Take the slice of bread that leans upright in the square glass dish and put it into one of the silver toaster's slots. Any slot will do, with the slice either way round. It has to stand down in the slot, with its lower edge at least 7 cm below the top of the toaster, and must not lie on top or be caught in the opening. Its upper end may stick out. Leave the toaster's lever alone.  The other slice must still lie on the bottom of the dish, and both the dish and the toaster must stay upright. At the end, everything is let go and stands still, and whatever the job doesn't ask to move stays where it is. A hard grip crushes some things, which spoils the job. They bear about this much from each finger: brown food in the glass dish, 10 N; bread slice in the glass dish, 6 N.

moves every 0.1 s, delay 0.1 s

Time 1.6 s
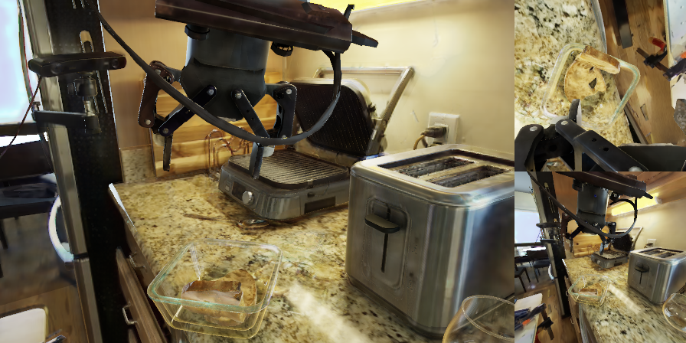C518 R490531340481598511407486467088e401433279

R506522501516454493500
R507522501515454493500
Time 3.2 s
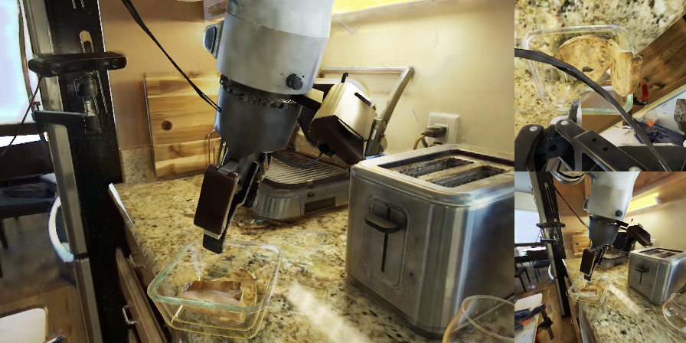C518 R494545341477595523468515406088e414434273

hold
hold
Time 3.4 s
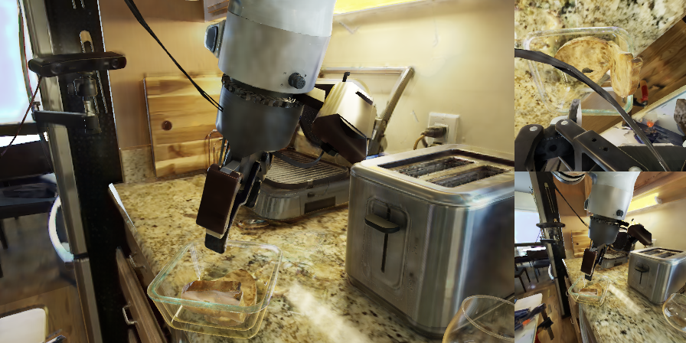C518 R494545341477595522468514406088e414433273

hold
hold
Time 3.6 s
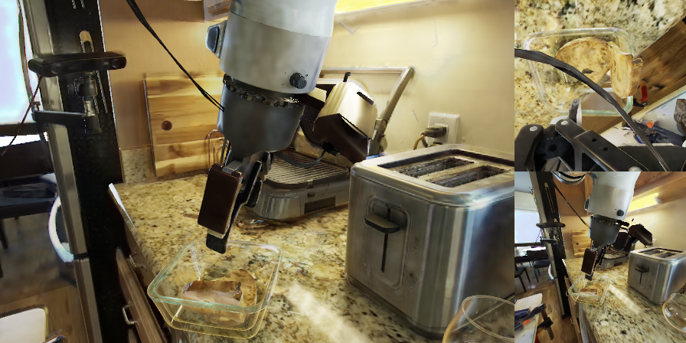C518 R495545341477595522468514406088e414433274

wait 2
R499504501501496500500
R498508501502493500500
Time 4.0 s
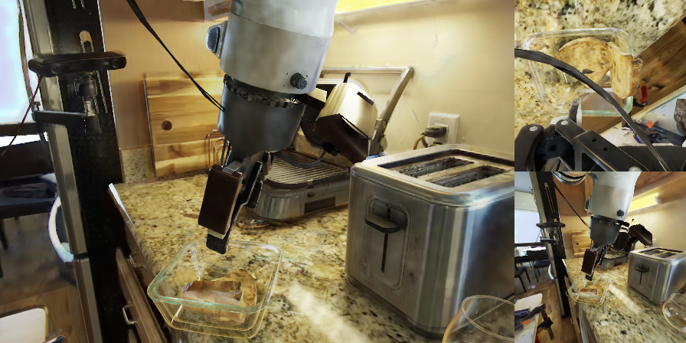C518 R495545341477595522469514406088e414433274

R497516503503488500500
R496523504504485500500
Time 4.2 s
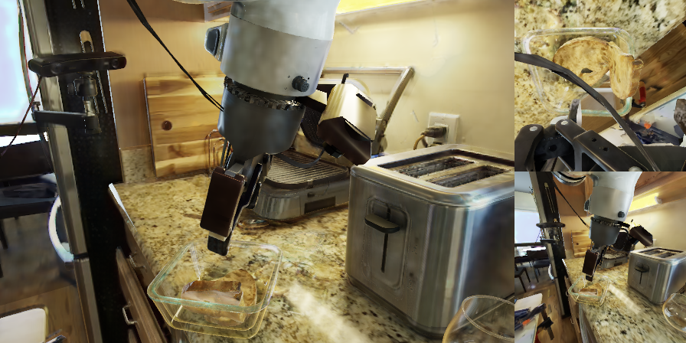C518 R495546341476594522474516405088e416433274

R495529506504485501500
R493531507504487501500
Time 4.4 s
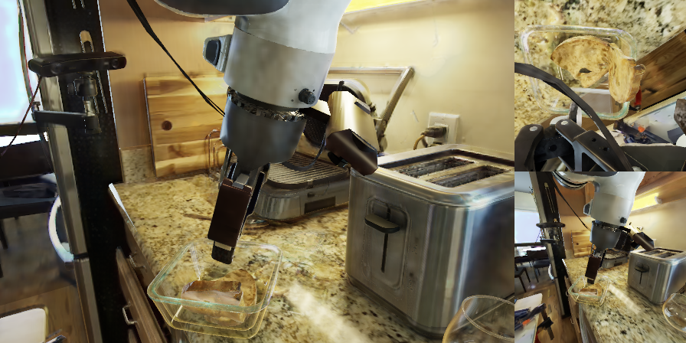C518 R495550341474594521483517403088e418433276

R492528508504490501500e522501503
R492520509504494502500e517503495
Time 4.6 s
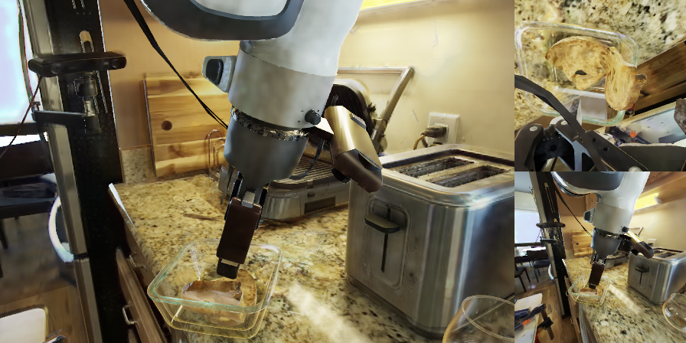C518 R495554341473594520490518402088e421433277

R491516509504496502500
R492513506503498501500
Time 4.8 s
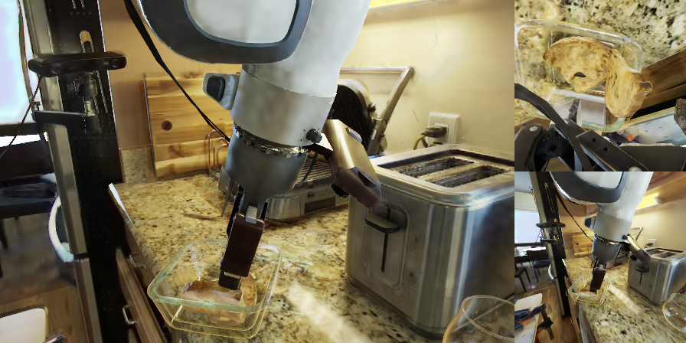C518 R494557343472594521492519402088e424433278

R492512504
R492512503502498500500e508506486
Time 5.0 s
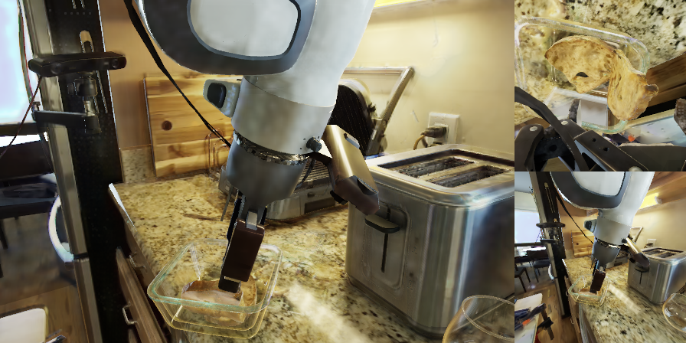C518 R494558343472593521492520402088e425433277

R492511502e509507483
R492510504
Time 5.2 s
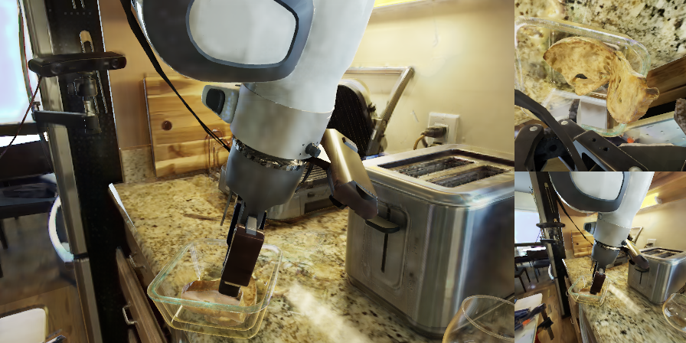C518 R494560343472594520495519402088e427433277

R490508506
R490506507502501501500
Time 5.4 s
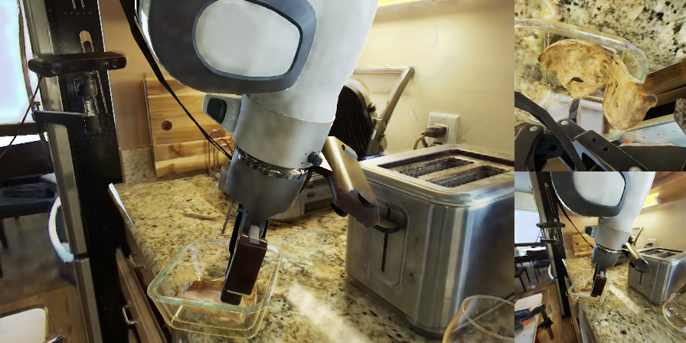C518 R494562343472594520495519402088e428434277

R490504506e504508479
R491503505e503508479
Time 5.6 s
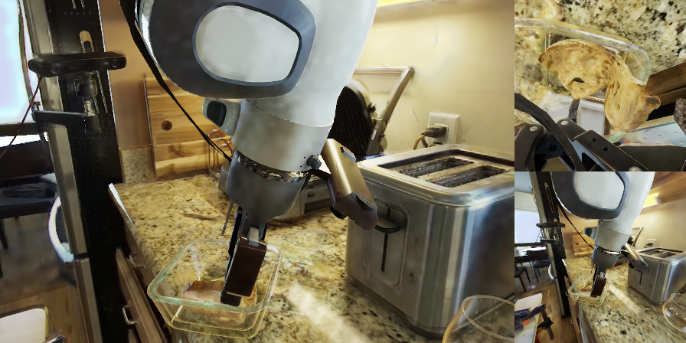C518 R494562343472594519496519402088e429434277

R491501505503502501500
R490497508504503502500
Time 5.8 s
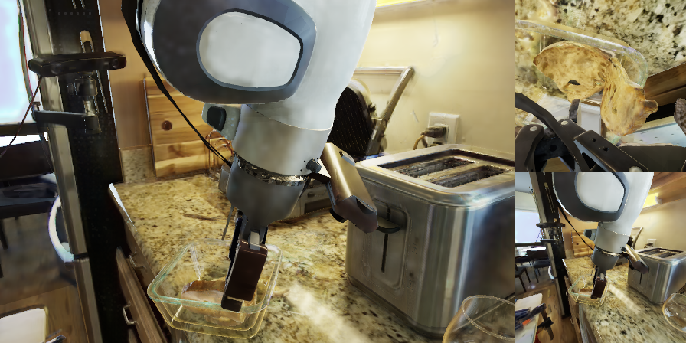C518 R494564342472594518497518402088e430434276

R490495508504503502500
R490495508504503502500
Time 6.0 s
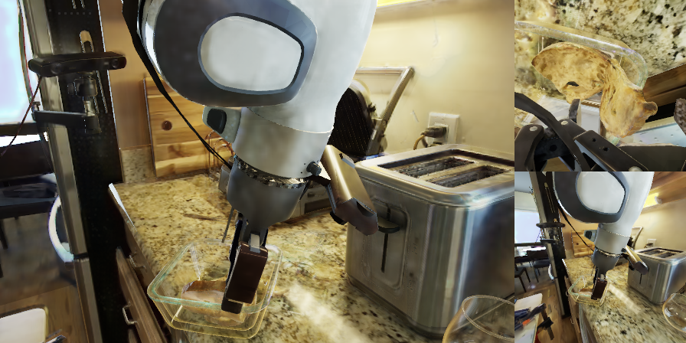C518 R494564342472594518496517402088e430434276

R490495508504502501500
R491495506504501501500
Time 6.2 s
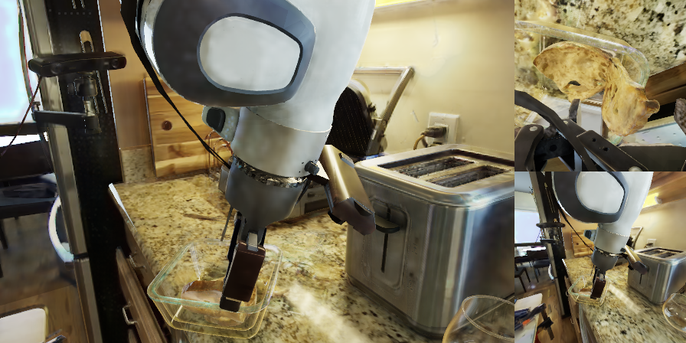C518 R493564343472594519495518402088e430435274

R494496505504501501500
R498497503
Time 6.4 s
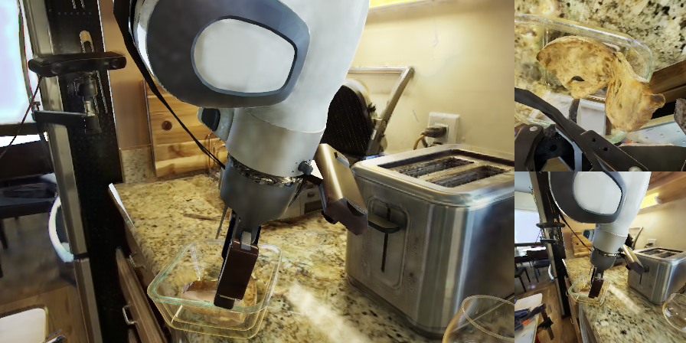C518 R491563344471593521494520402088e430436272

hold
R502500498
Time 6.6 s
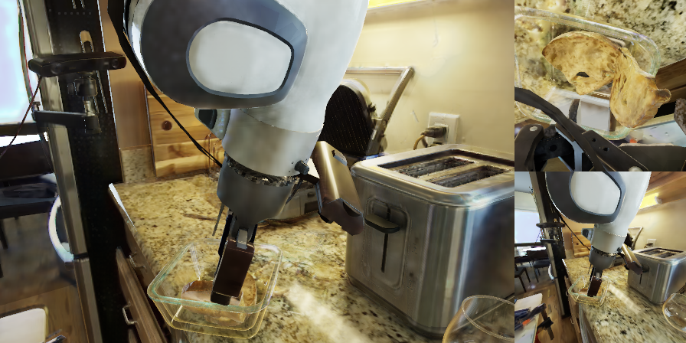C518 R491562345471593523493522403088e429436270

R502501498
R502502497
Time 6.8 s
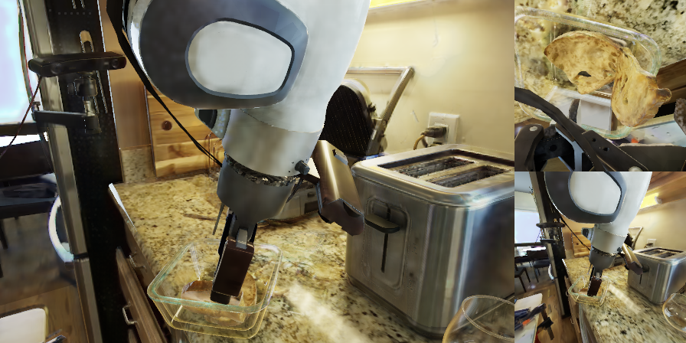C518 R491562345471593524493523403088e429437270

R502502497
R502502497
R502502497
R502502497
R502502497
R502501497
R502502497
R501501498
hold
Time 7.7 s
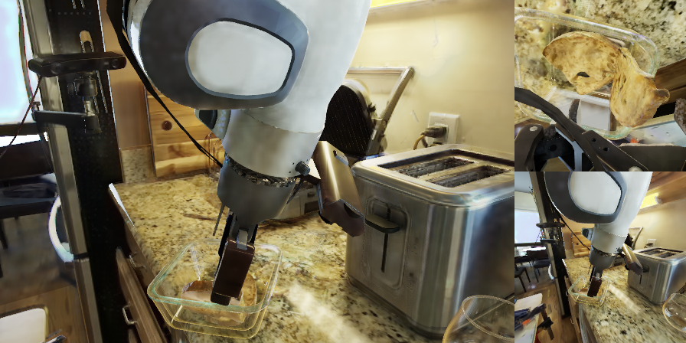C518 R491563344471593523493522403088e429436270

hold
hold
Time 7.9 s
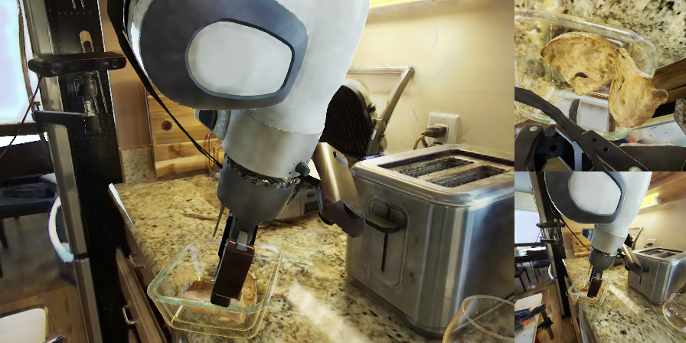C518 R491563344471593522493521403088e429436271

hold
hold
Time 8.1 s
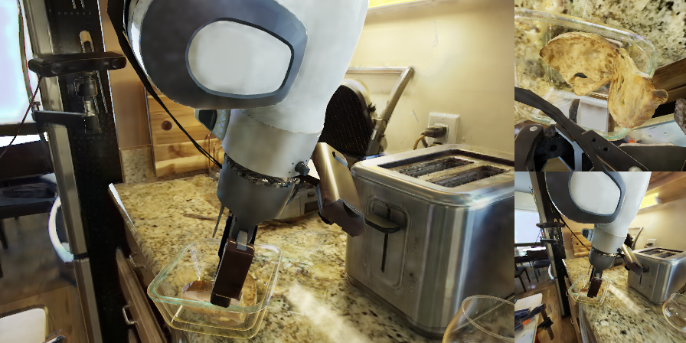C518 R491563344471593522494521402088e429436271

hold
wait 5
R500500501500500500460
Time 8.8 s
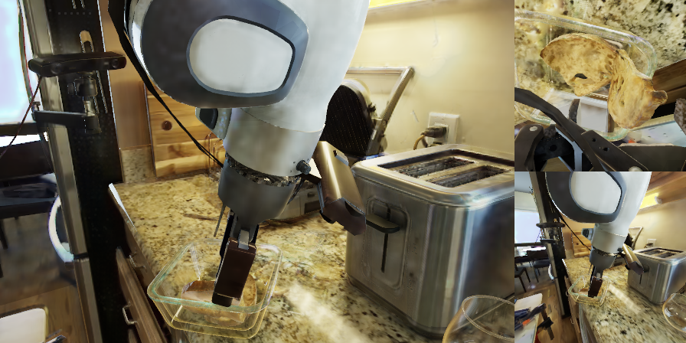C518 R491563344471593522494521402088e429436271

R500500501500500500460
R500500502500500500460
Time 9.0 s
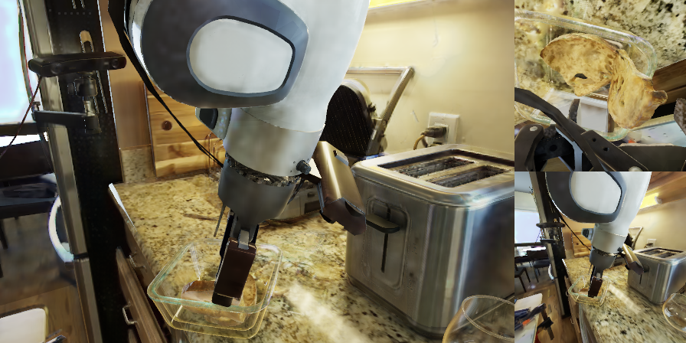C518 R491563344471593522494521402072e429436271

R500500502500500500460e505506488
R500500502500500500460e505506488
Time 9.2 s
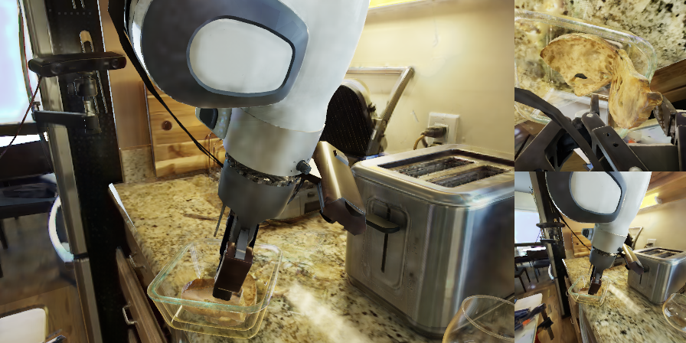C518 R491563344471593522494521402048e429436271

R500500502500500500464
R498499504501501501477
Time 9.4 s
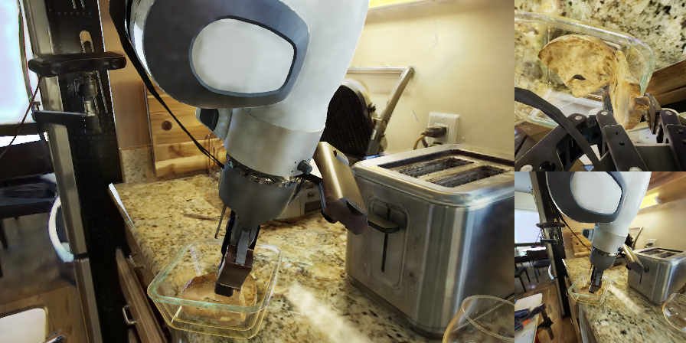C518 R492563344471594521495520402018e430436271

R498498504501501501494
R498497503
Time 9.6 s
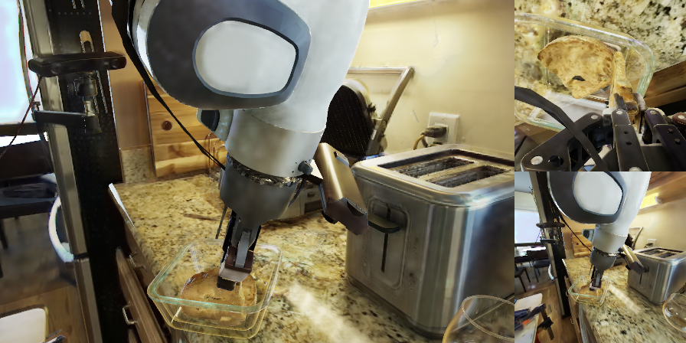C518 R492563344471594520495519402012e431436271

R498497502
R498497501
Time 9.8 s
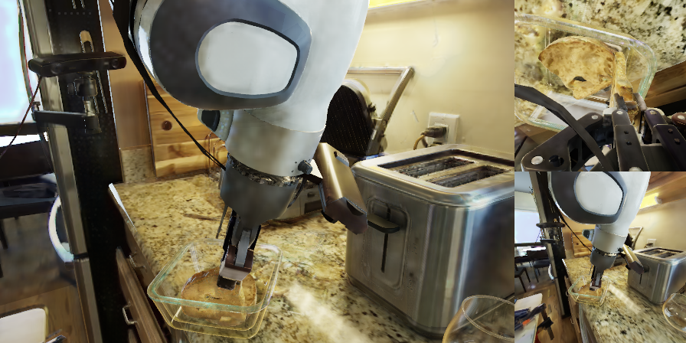C518 R492563344472594521494520402012e431437270

R497498501
R497499500
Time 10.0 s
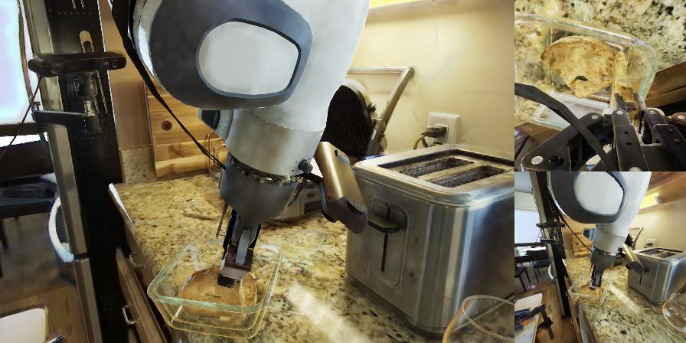C518 R492563345471593522494521402012e431437268

R498500500
hold
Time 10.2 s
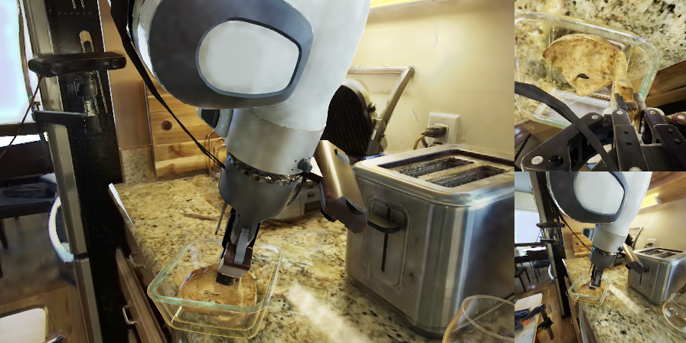C518 R492562345471593522494521403012e431438268

hold
hold
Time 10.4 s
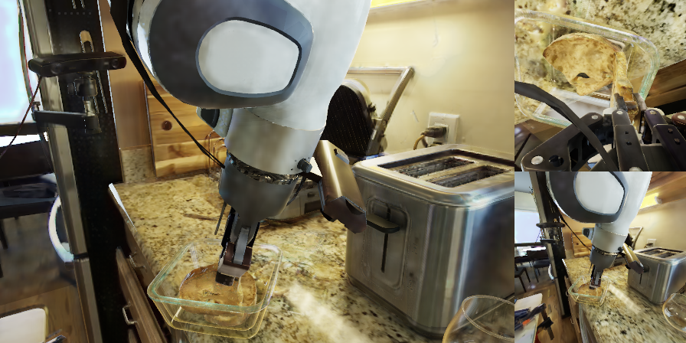C518 R491562345471593522494521402012e431438268

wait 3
R500494499500501500500
R500486498499502499500
R500470496499503499500
R501456494500504499500e474509472
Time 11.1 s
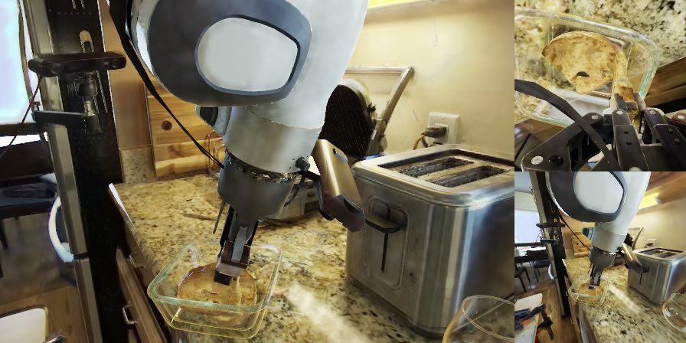C518 R491561345471593521493519402012e429438267

R506440495500512498500e465511467
R511429497499519497500
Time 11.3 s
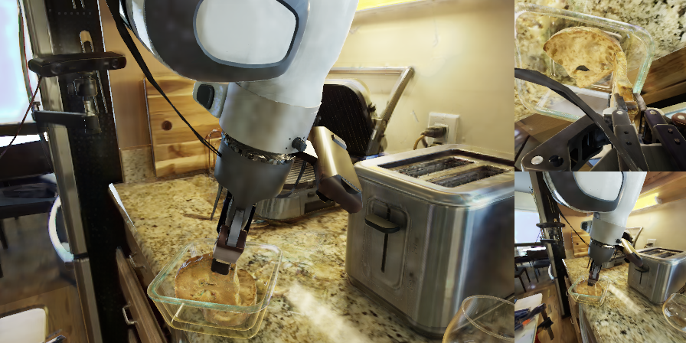C518 R491554344472594520490518402012e426438264

R516434500499526496500
R518444503498531495500
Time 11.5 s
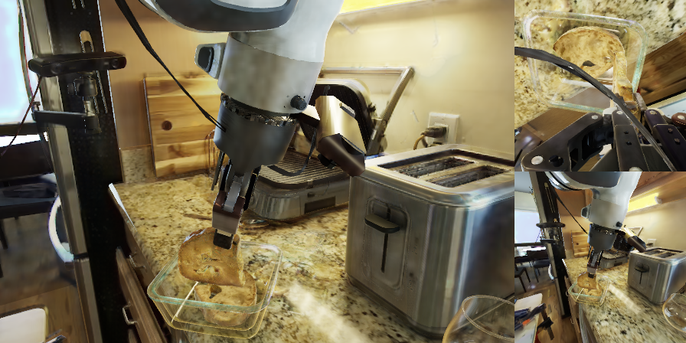C518 R493544344476595522478517404012e421440261

R519459505498533495500
R519469507497534496500
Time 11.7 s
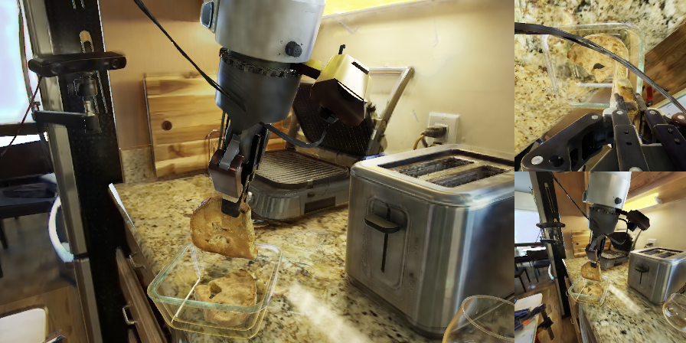C518 R496536344483595524462517409012e416440259

R521475510498535497500
R523477512500535497500
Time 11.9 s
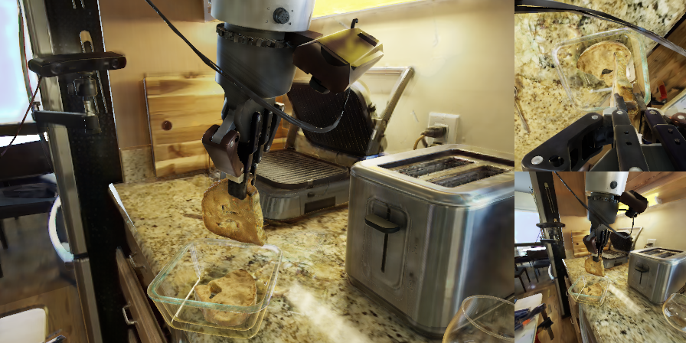C518 R499532345490596525447516417012e413440259

R524477513501535497500
R524477513502536498500
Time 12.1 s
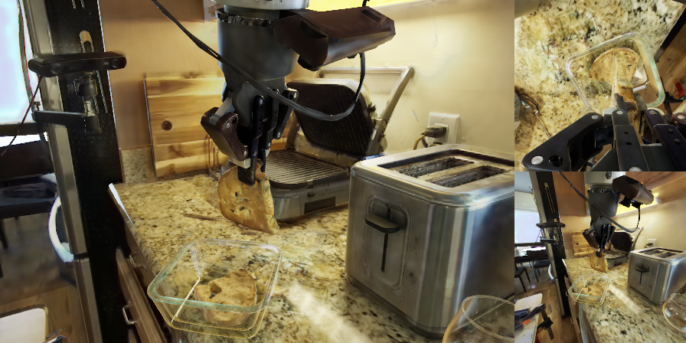C518 R502529347496597526433517428012e410439260

R524478514504536498500
R525480515505536499500
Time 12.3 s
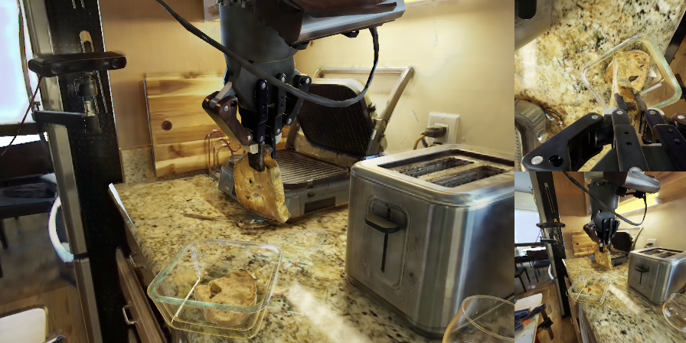C518 R505525348503596527421519441012e408439262

R527482516506535499500
R528485516507535499500
